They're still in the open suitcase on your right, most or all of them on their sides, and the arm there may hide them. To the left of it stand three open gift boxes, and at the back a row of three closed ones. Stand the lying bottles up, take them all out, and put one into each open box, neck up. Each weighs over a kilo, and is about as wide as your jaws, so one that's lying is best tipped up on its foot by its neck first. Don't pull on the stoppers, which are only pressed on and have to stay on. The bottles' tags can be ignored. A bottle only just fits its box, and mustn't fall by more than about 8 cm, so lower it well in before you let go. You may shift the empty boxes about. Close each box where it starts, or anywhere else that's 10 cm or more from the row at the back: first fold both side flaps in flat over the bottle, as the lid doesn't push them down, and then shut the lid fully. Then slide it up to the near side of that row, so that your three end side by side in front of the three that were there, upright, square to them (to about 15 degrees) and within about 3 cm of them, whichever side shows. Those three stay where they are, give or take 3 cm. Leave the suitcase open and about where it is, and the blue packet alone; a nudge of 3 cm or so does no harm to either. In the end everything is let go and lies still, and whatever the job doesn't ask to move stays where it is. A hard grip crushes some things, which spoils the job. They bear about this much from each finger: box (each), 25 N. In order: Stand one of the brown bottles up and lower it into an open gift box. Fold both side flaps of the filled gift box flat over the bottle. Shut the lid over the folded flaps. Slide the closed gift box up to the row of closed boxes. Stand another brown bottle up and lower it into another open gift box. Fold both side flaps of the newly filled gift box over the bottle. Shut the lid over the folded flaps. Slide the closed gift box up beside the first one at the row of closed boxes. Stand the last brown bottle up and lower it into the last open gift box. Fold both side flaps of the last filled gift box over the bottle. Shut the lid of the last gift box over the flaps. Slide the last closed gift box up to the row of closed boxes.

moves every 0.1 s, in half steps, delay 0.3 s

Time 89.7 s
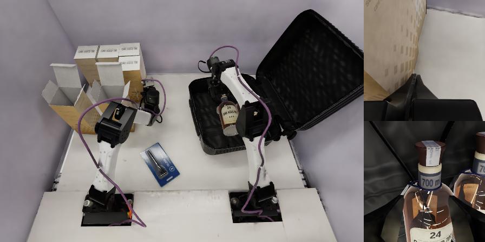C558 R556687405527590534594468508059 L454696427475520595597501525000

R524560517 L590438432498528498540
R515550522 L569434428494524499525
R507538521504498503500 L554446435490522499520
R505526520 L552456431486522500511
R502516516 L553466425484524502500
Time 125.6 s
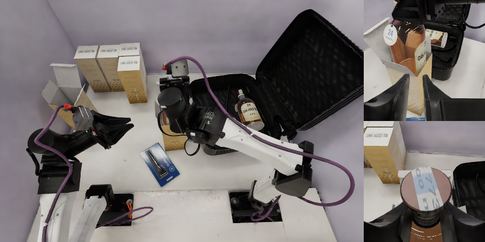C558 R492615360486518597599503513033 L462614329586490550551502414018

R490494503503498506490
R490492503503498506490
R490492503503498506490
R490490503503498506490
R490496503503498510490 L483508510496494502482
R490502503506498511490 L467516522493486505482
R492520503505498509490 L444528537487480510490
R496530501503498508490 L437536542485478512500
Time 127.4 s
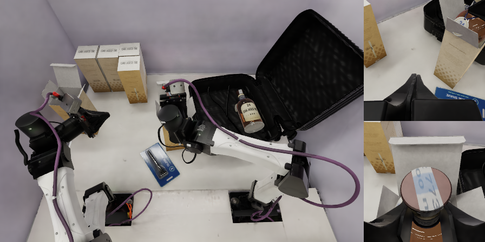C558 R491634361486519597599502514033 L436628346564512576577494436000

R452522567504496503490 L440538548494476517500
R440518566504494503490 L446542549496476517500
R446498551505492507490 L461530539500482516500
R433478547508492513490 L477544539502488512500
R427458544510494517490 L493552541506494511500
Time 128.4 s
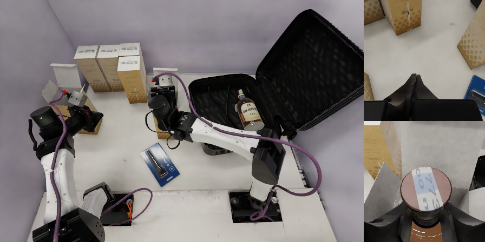C558 R481643376488519597599501512033 L421651361544530584589495455000

R401476515505498507490 L500478514513500504500
R409476516503500508490 L503486510508500501500
R415476515503502508490 L505490507
R433480515503502508490 L505492505
R449484511503504508490 L506494503
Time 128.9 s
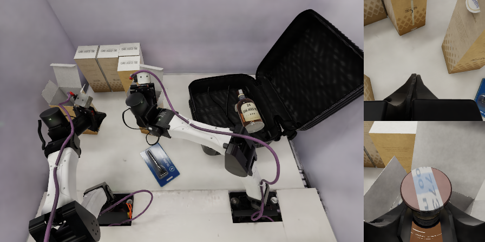C558 R461644380484518597599503515033 L421655365542529586590498456000

R476492503 L502496502
R492496503500504502490
R504496501500504502490
R506500503500504500490
R504502503
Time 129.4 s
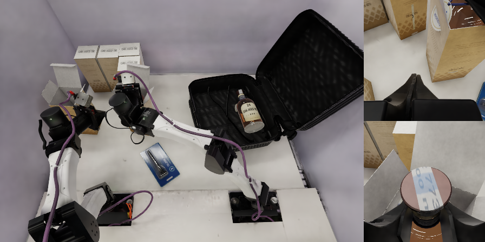C558 R449646382484518597599503516033 L422654366542527586590499456000

R504506503
R504512503
R504516503500504500490
R502506504
hold
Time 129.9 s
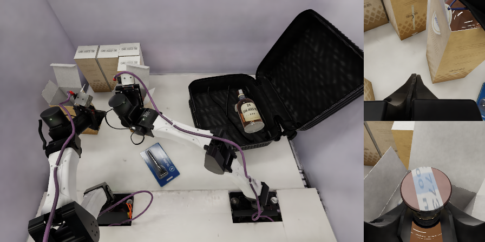C558 R449648381484519597599502516033 L422654366542527587590499456000

R501498504
R501498504
R501498504502502504520
R501498504502502504520
R501498504502502504519
R502536498492496487500
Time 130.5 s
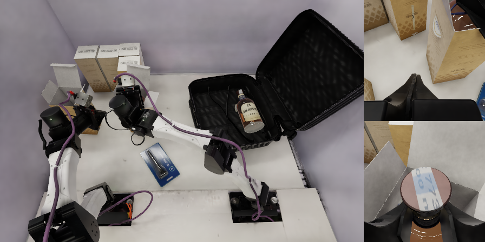C558 R450649381485519597599500515033 L422654366542527587590499456000

R494582497484492472500
R490610499481492462500
R490612499481492462500
R492608499481492462500
R496600499481494464500
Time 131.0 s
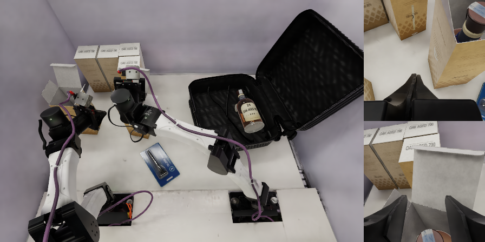C558 R451634382487507599598518512051 L422654366542527587590499456000

R502580498484496470500
R507550495489498477500
R511516493494500487500
R511494491497502492500
R510470487
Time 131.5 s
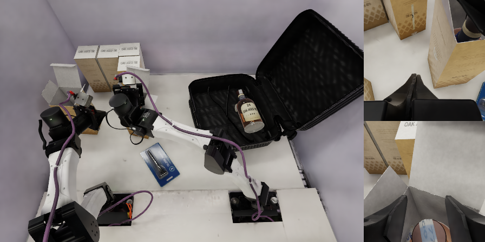C558 R448646382484515598599507515051 L422654365542527586590499456000

R512450480
R514442456500496498500
R513436432502490504500
R516442409503484506500
R519432395505480509500
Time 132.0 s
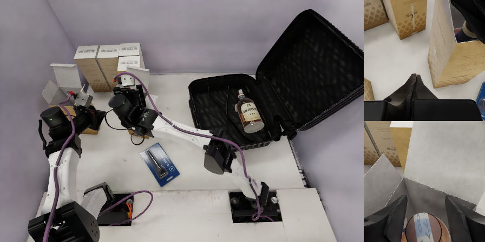C558 R450648381485519597599501515051 L422654365542527586590499456000

R513432401506480513500
R520438419506472515460
R530444434504466516460
R547452460502458512460
R551458477501452508486
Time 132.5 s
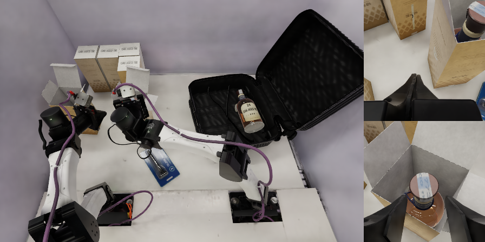C558 R452647365475523594596497526046 L422654365542527586590499456000

R548472494501446508495
R545488502501444508500
R530492500503444510500
R515484492506448511500
R502472488508452513500
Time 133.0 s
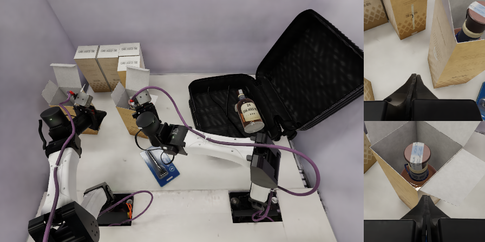C558 R463650357453529583587499550000 L422654365542527586590499456000

R494456489512464515500
R497450492512470515500
R499448494514476514500
R506452497512478515500
R508454501512482515500
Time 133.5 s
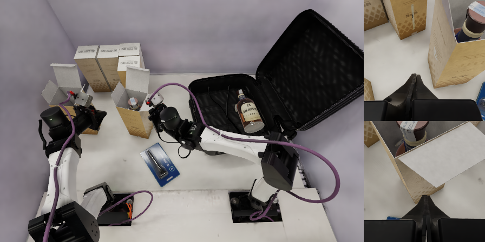C558 R469659357434535567572501570000 L422654365542527586590499456000

R506452503514482514500
R506452503514484514500
R506450501514484512500
R504446501514488512500
R500440502516490514500
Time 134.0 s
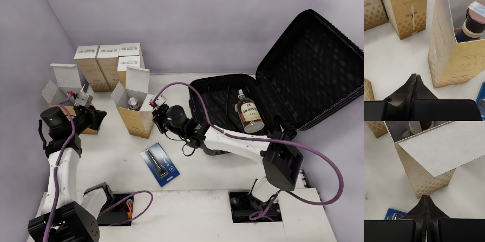C558 R471662356427536558564503577000 L422654365542527586590499456000

R499440504516494514500
R499442506516496514500
R501442508516498512500
R501442508516500512500
R501446508514500512500
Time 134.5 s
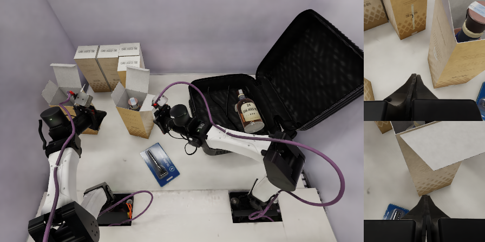C558 R471663356424537554559504581000 L422654365542527586590499456000

R501460506511500509500
R501482504504500503500
hold
R498510500
R500510500
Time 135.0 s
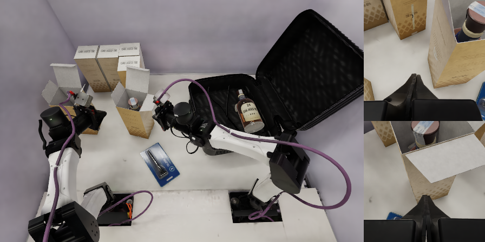C558 R471655356422528555558502581000 L422654365542527586590499456000

R498510500
R498510500
R500508500
R500510500
R498508500
R498508500
R498508500
R498506500
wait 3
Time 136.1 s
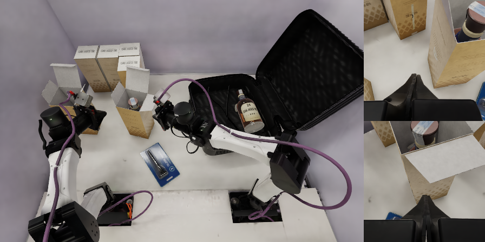C558 R472656356422528555558502581000 L422654365542527586590499456000

R498494500
R498494500
R498494500
R498494500
R498494500
R496494513502506502500 L509500509500504502500
R495494525502512502500 L518498518500506502500
R491492541500522502500 L533498536500512502500
R491490558500530500500 L543490553504516501500
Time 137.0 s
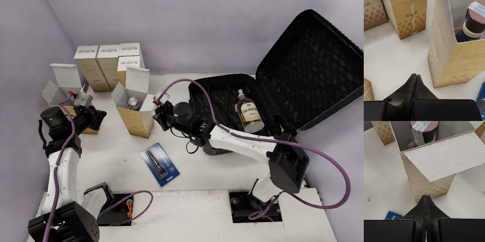C558 R472656357422529555558502581000 L422654365542527586590499456000

R490474548500526502500 L545478567508516503500
R492462533498518500500 L546466573513516504500
R494456519498512500500 L532446560515510504500
R492450513498508500500 L520436548515506504500
R491464509496506499500 L506422531512500502500
